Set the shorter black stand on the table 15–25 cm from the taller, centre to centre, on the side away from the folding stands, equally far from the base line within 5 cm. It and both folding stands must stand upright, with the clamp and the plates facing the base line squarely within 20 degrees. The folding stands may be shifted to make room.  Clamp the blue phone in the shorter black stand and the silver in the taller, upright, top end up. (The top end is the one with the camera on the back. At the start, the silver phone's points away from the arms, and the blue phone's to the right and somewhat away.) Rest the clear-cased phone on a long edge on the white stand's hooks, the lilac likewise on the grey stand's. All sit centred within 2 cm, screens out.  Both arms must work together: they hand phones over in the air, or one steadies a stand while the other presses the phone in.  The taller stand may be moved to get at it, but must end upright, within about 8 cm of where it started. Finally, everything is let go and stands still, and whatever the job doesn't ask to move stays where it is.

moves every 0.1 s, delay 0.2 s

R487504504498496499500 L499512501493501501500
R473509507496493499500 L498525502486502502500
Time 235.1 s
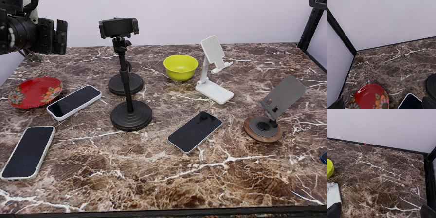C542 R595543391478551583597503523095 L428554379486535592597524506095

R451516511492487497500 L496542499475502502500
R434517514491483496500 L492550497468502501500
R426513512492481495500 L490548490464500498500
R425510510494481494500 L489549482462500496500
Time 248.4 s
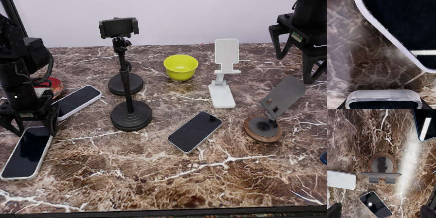C542 R567566353510599502516500401094 L419609346500599486600500503076

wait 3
R501515501501498500500
R502530501
R504543500501497500500
R505546500501497500500
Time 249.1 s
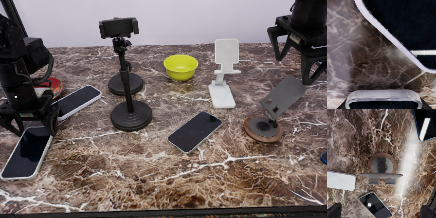C542 R567567353511599501516499401094 L419609346500599486600500503076

R503535505503497502500
R501526507505497502500
R500515506505497502500
R501509503503498502500
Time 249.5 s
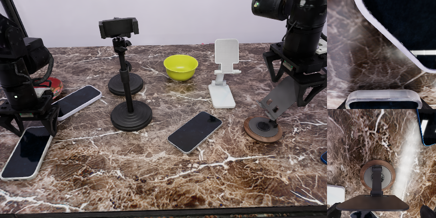C542 R568580352513599498516496401094 L419609346500599486600500503076

R502504502503498501500
R503503500
R504503498
R504503497
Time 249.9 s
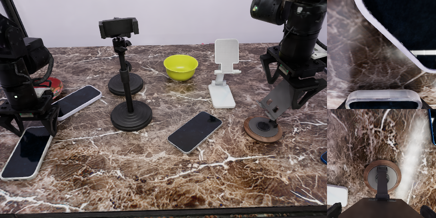C542 R567583353511599501517499401094 L419609346500599486600500503076

R504501497500498499495
R503499500501499500495
R502498501501499500494
R502499501501500500494
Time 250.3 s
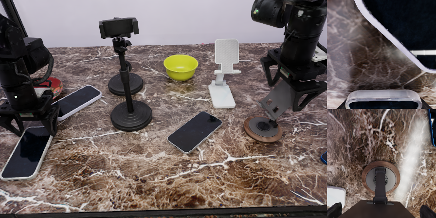C542 R568584353511599501518499402092 L419609346500599486600500503076

R501500500500500499494
R501501500500500499494
R501501500500500499494
R500501500500500499494
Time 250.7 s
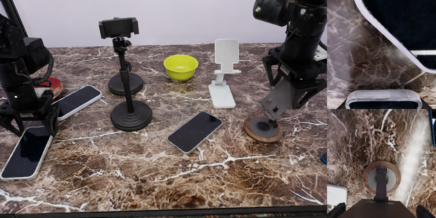C542 R568583353510599502519500402084 L419609346500599486600500503076

R500501499500500499494
R500501499500500500494
R500501499499500500494
R499501499499500500494
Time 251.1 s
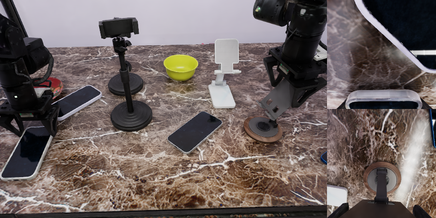C542 R568583353511599502519500402075 L419609346500599486600500503076

R499500500500500500494
R499500500500500500494
R499500500500500500494
R499500499500500500495
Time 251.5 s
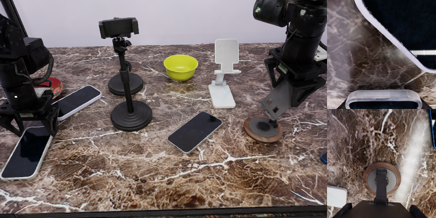C542 R569583353511599502519500402068 L419609346500599486600500503076

R499500499500500500495
R499500500500500500507
hold
hold
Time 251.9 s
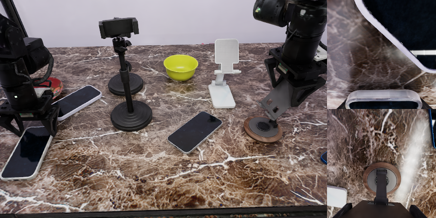C542 R569583353511599502519500402068 L419609346500599486600500503076

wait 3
R500488501
R500477502499499500500
R503474514499486501500
R505475527499474502500
R510484536499463503500
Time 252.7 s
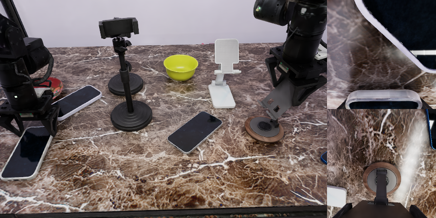C542 R569581353512599502520500402068 L419609346500599486600500503076

R514491539497457502500
R515493539498453502500
R513491540499450503500
R514491541501449503500
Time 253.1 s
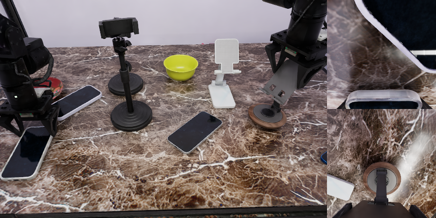C542 R572578363510599504546499411068 L419609346500599486600500503076

R515490542502449503500
R518491543503449503500
R520491544504449502500
R521494543505450502500
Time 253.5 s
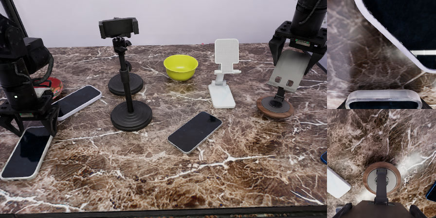C542 R578577374507600505579497438068 L419609346500599486600500503076

R521496543506451501500
R513503533506463502500
R504509525505474502500
R497511517505484503500
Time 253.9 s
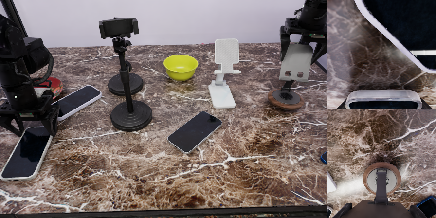C542 R586578383505600506597497476068 L419609346500599486600500503076

R494514512504490503500
R495512508503494503500
R496508507503496503500
R496503508503498503500
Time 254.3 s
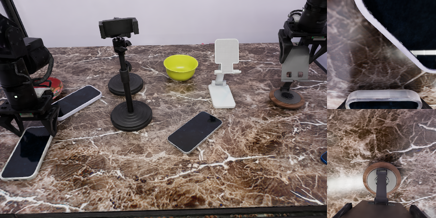C542 R587581386504600508600497491068 L419609346500599486600500503076

R496501508503498503500
R496500507502498503500
R496500506502498503500
R497500505502499503500
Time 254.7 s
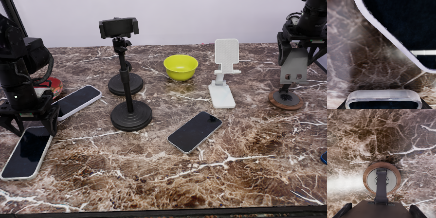C542 R587583387503600509600497492068 L419609346500599486600500503076

R498500504
R500500503
hold
hold
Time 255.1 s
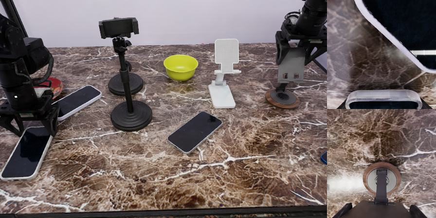C542 R586583388501599511600500494068 L419609346500599486600500503076

hold
hold
hold
hold
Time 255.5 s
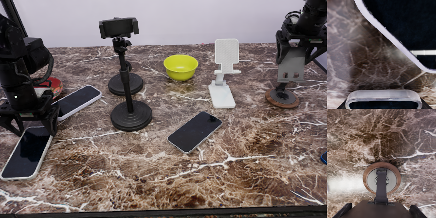C542 R586583388500599511600501494068 L419609346500599486600500503076

R500501499499500500527 L501487500
R500500499499500500527 L501475500
R500500499499500500519 L520470489501495495490
L539469481504490490490
R500488498 L561478468505485485490
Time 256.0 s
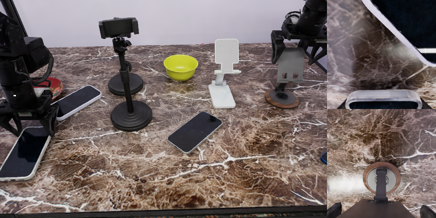C542 R586583388500599511600501494094 L418607345499599484600501503076

R500475496 L573489458504481480490
R501458489502497501500 L579500453502477478490
R502445483504494502500 L582503459503474476490
R502446457510484502500 L589497471507472474490
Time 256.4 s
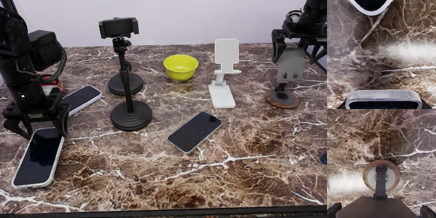C542 R586581388500599510600500494094 L433602335507599488599495509076

R502444436517476503500 L594492480509471473490
R493455422524471498500 L600484493511471473490
R482466424528469493500 L602478501512471473490
R470482442532473487500 L601470515514471476490
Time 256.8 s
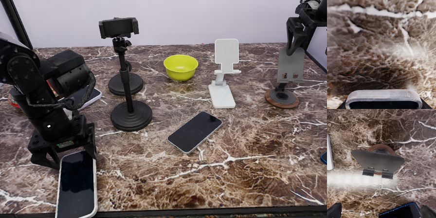C542 R589568374497599517600502506094 L455605321520598495595482524076

R465494455534477484500 L602463527516471477490
R468501468537484484500 L602451542520473479490
R470502475540489487500 L599445549521476480490
R470503481543491492500 L589441555522479483490
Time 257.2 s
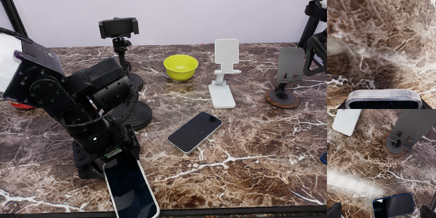C542 R579564349495591541591487539094 L480602320530595510587469538076

R468503485544492496500 L581440557522481487490
R466507487544491500500 L572441556521482491490
R462507488544490504500 L567441555521484493490
R462510488541489507500 L559444550520486494490
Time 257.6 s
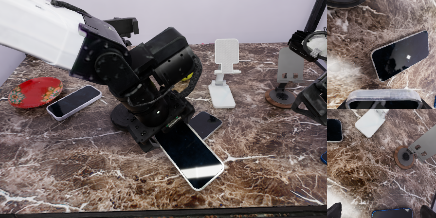C542 R568570336490573567576462553094 L506590334534588533577454545076

R462510486538487509500 L551447546519487495490
R470503490531491511500 L537455536515489495490
R476495492525494512500 L527461528513491495490
R484484498518499513500 L513470518509493495490
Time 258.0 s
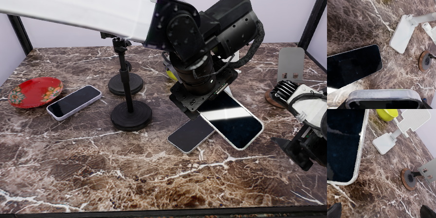C542 R558581328474549583562442553094 L525579348529581550571446545076

R490482501512501511500 L508474512507495495490
R496483503508503509500 L507476509506497493490
R499486502506503506500 L509476508506497492490
R501489502506503505500 L511475508506498490490
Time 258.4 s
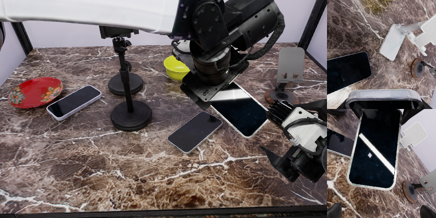C542 R554582327467536587562439549094 L527577352524580555572447546076

R502491502505502504500 L511475508506498490490
R501493501504502503500 L512475507505498490490
R502495501503501502500 L511477506504499490490
R501498500 L510479505503499491490
